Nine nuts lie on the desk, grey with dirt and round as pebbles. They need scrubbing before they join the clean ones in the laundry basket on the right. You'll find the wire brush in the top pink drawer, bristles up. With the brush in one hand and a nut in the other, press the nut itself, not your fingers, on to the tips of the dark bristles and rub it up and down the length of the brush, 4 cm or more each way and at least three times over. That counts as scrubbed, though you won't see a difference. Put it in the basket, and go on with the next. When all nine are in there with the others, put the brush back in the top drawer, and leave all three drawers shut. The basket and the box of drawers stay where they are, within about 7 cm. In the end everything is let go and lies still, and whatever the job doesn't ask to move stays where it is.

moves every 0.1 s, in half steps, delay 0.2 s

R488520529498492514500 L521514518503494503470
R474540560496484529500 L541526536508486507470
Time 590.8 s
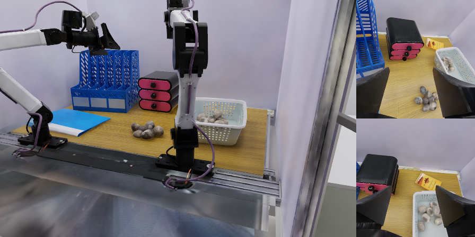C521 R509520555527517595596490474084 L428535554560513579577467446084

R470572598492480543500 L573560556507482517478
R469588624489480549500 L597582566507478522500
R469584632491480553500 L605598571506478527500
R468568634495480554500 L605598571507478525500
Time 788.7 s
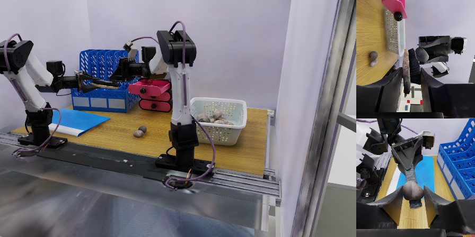C521 R425563544404502528528507596038 L412572547596503529502400502033

R448540505491490495490
R449542503491490495490
R451542505491490495490
R503554500487500494490
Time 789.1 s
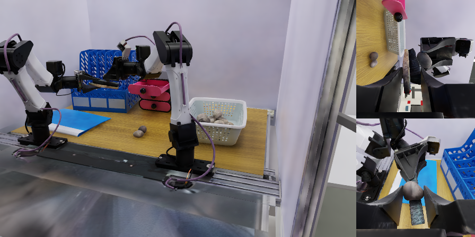C521 R418562544403501523523505597038 L412572547595503530502400502033

R553566494481510491490
R584572489479516490490
R601576485475520489490
R597574495475520489490
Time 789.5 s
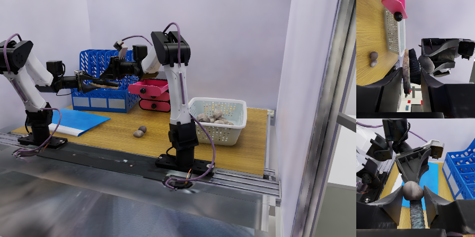C521 R416562544402500522522504598038 L412572547596503529503400501033

R583570496477518490490
R527556500483506493490
R479542503487496494490
R451536505490490496490
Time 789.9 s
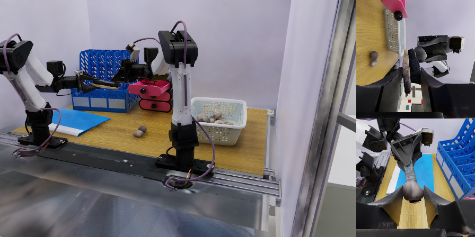C521 R429565543405503531531508595038 L412572547596503529503400501033

R442534508491488498490
R444538507491488498490
R448540505491490498490
R446538504493490496490 L503502497
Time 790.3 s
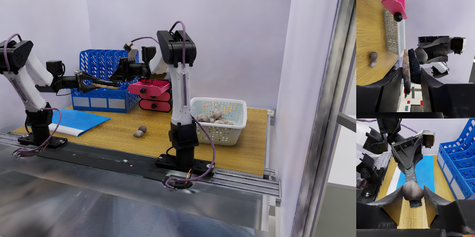C521 R425564544404503528528507596038 L411572547595503530502400502033

R445538502493490496490 L503500497
R445538502493490496490 L503500497
R451540505493490496490
R504552501487500494490
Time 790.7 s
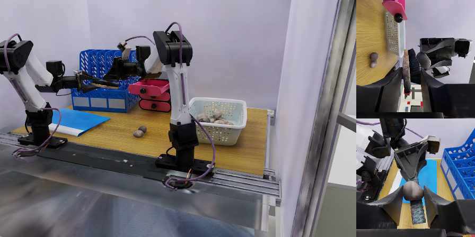C521 R418563544403501523523505597038 L411572547595503531502400502033

R553564494481510491490
R586570490479516490490
R603574486477520490490
R599572496477522490490
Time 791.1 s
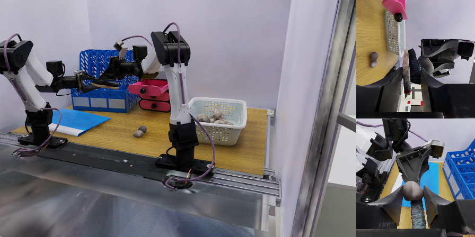C521 R416562543402501521521504598038 L412572547595503530503400502033

R582566495478518492490 L497498503
R524552497483506493490 L497498503
R476538503487496494490 L497498503
R451534505490490496490
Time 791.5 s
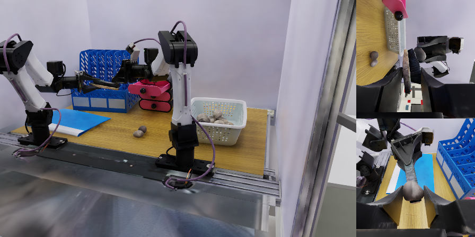C521 R429565543405503530530507595038 L412572547596503529503400502033

R444532509491488498490
R445538508491490498490
R450538509491490498490
R445536505491490498490
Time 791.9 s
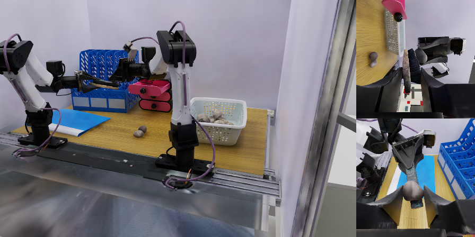C521 R425564544404503527528507596038 L412572547595503530502400502033

R444536504491490498490 L503500497
R448538502493490496490 L503500497
R452538503493490496490
R476544506488496495490
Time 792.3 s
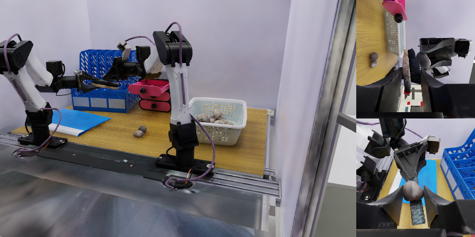C521 R419563545403501524524505597038 L411572547595503531502400502033

R498550506487500494490
R506550505487502494490
R505552504487502494490
R502552501487500494490
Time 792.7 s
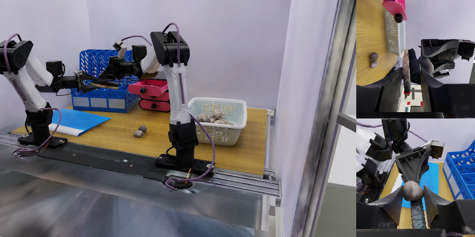C521 R414562545402501520520504598038 L411572547595503531502400502033

R502552501487500494490
R502552501487500494490
R502550501487500494490
R502550501487500494490
R502550501487500494490
R501548498487500494490
R501544498487500494490
R501542498487502494490 L501496498
R501540498485500492490 L501494498
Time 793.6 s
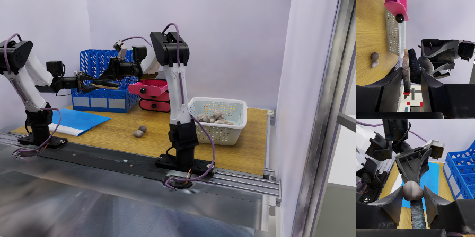C521 R414563545402500520520504598038 L411573548595504531503400503033

R501540498485502492490 L501494498
R501540498485502492490 L501494498
R501540498485502492490 L501494498
R517522496490504494490 L501494498
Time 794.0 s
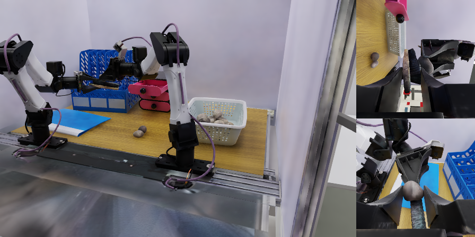C521 R414563545402500520520504598038 L411573548595504531503400503033

R532502494493508496490 L501494498
R558498492493512496490 L501494498
R582492492493518496490 L500496500
R602494499491522495490 L495496506
R611494504491526495490 L492500512500492500490
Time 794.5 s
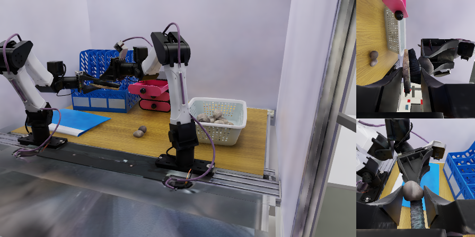C521 R416563543402499520520503598038 L413572546596503528503400502033

R619466498495530496490 L494504510497492500490
R625442487498532493490 L494506510497494500490
R645464465483536483490 L495506509497494500490
R657486446470540474490 L498510506496496502490
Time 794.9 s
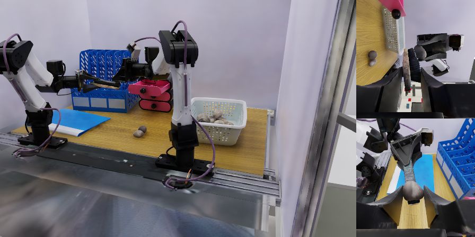C521 R429564543405503530530508595038 L412571546596502528502400500033

R662508427464540468490 L500512503495498503490
R660524420458538466490 L502514501495498503490
R659534418457538465490 L502512501
R657538417457536465490 L502510501
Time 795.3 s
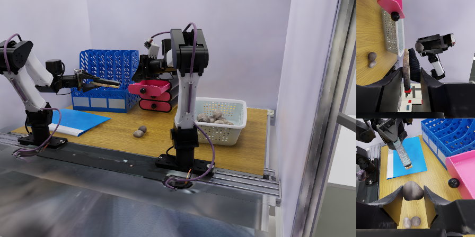C521 R456563536415521548552519583038 L412570547596501529501400500032

R655526420461536463490 L501506498
R652508426466534463490 L501504498
R653498432470532461490
R654498433472532459490
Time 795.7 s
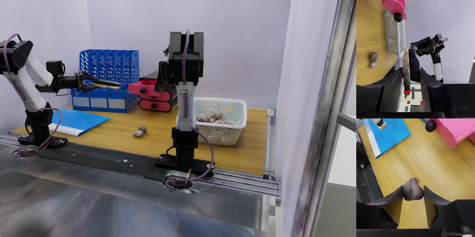C521 R482573526433549556573531561038 L412572547595503530502400502032

R657504436469534457490
R659512440466534457490
R665516448464536456490
R673516454467540453490
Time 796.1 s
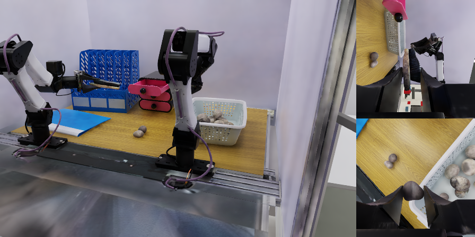C521 R504576518452567556587528540038 L412572547595503531503400502032

R665530469473542452490
R656546482478544449490
R616570498486538456490
R586592511492534461490
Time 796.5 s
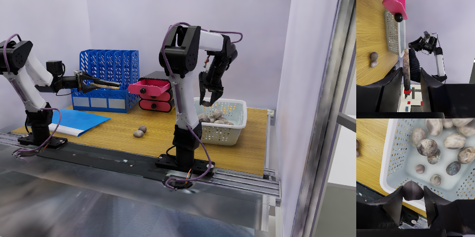C521 R530585509479587544598518510038 L412572547595503531503400502032

R551598515497528470490
R534588522500522473490
R522558527504514480490
R514536526506508484490
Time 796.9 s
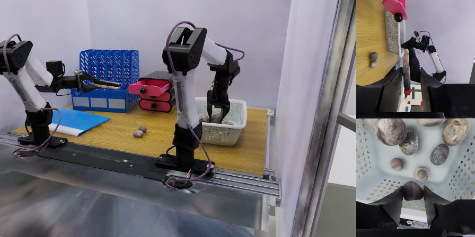C521 R538603504495595531600508494038 L412572547595503531503400502032

R518506529512504486490
R519490530513502488490
R519480530513502488490
R519480530513502488490
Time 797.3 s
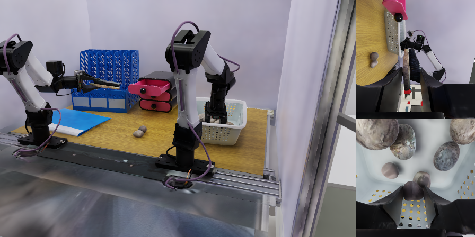C521 R538613503498596526599505490038 L412572547595503531503400502032

R518480529513500488490
R518480529515500489490
R516480527514500491490
R513482519512500492490
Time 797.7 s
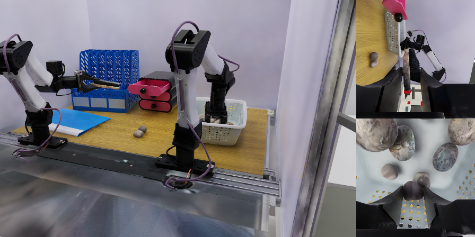C521 R538613504499596527599504490038 L412572547595503531503400502032

R508484512508500494490
R503484508505500497490
R502490504
R500494503
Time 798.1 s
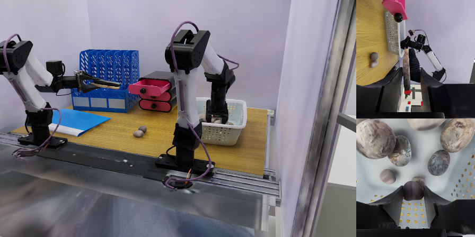C521 R540612506502595531600501490038 L412572547595503531503400501032

R500496500
hold
hold
hold
hold
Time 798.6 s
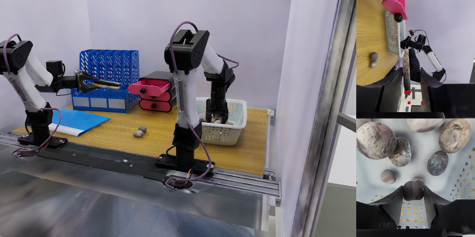C521 R540611507503594533600500490038 L412572547595503531503400502032

hold
hold
hold
hold
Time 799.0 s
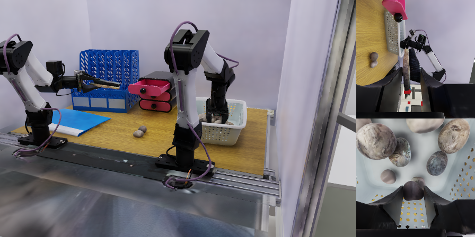C521 R540610507503595533600500490038 L412572547595503531503400502032

hold
hold
R502500501500500500514
R502500501500500500514
R500500503500500500514
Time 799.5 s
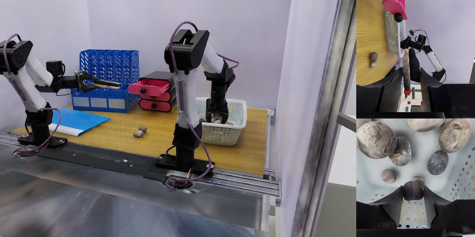C521 R540610507503595532600500490038 L412572547595503531503400502032

hold
hold
hold
hold
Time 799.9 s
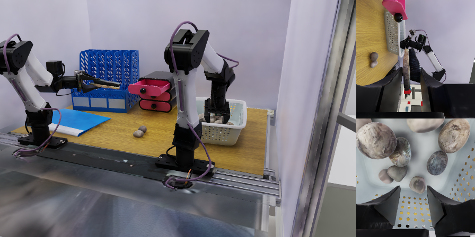C521 R540610507503595532600500490051 L412572547595503531503400502032

R488470487498510509500
R476438473495520517500
R476388479503536518500
R478352489513546519500
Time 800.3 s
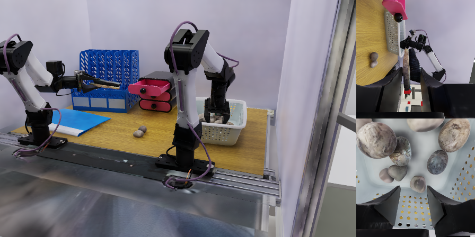C521 R539609506502595532599501489051 L412572547595503531503400502032

R451362505522558517500
R417390515528566517500
R372452518525564520500
R353488525522560517500
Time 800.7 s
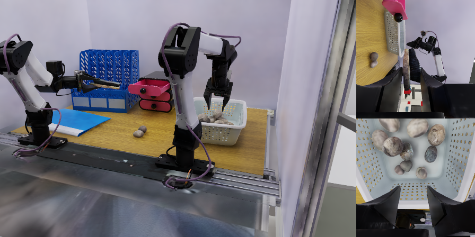C521 R538587508507591541595507469051 L412572547595503531503400502032

R353518525520560517500
R360530529520562517500
R364530537522560514500
R364528543526556512500
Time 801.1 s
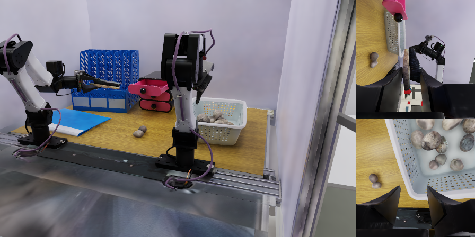C521 R511581511507586550587519455051 L412572547595503531503400502032

R363542545523544510500
R364560543517534507500
R381576536510524501500
R394578530505516497500
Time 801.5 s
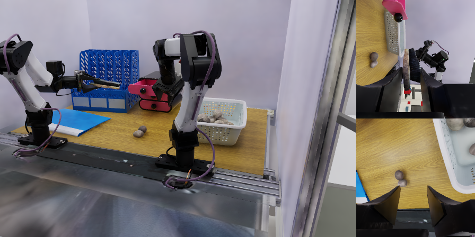C521 R484585515507583556580528447051 L412572547595503531503400502032

R428562522504512495500
R454548516504506493500
R480522517507506495500
R495506517510506495500
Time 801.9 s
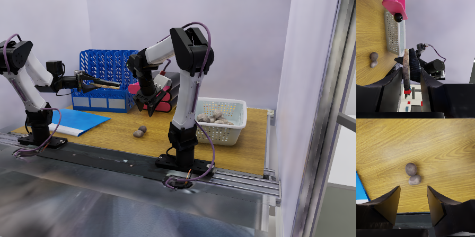C521 R467596516509584553579526445051 L412572547595503531503400502032

R503500518510506495500
R505500515508504494500
R504502514507504495500
R504502514507502495500
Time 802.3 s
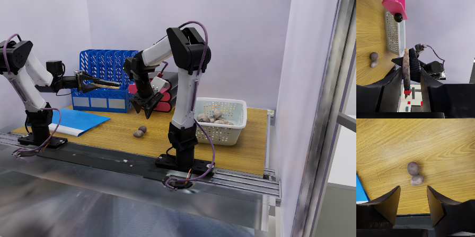C521 R465598516510584553578526444051 L412572547595503531503400502032

R504502511504502495500
R503502508
R503502503
hold
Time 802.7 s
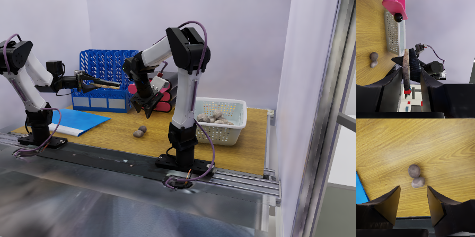C521 R465598518512583555578527443051 L412572547595503531503400502032

hold
hold
hold
R491528516492494493500
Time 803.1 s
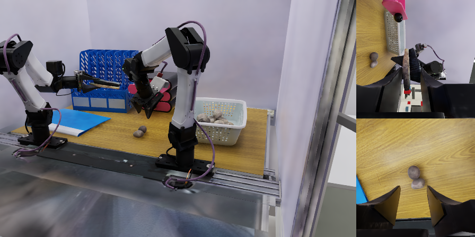C521 R465599518513583555578526443051 L412572547595503531503400502032

R484556531486490485500
R483588538479488479500
R487602533473488476500
R497588521476490479500
R500568516479492484500
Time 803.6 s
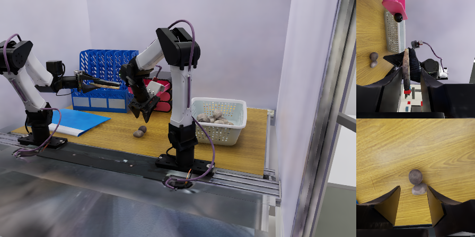C521 R462605521516585551581518444051 L412572547595503531503400502032

R502546507485494490500
R504534501488496492500
R507524498491498495500
R508520497491498498500
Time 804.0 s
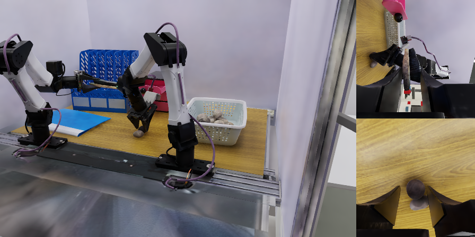C521 R461619525524588542584503447051 L412572547595503531503400502032

R508514497493498499500
R507510498493498499500
R508508497493500499500
R507508495493500499500
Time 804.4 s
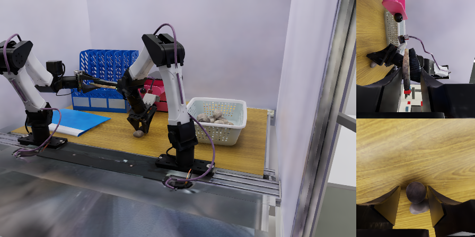C521 R461621525525588541585501447051 L412572547595503531503400502032

R508508494493500499500
R509508492493500499500
R509506492493500499500
R505506491
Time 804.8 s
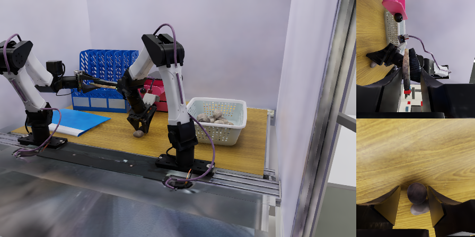C521 R461621525525588541585500447051 L412572547595503531503400502032

R504504490
R501504490
R501502493
R501500496
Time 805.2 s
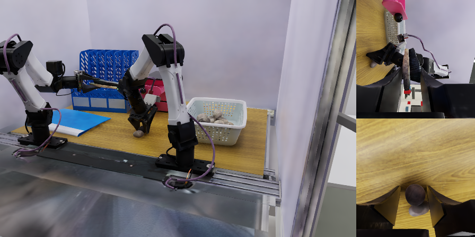C521 R462621525525588539585499447051 L412572547595503531503400502032

hold
hold
hold
hold
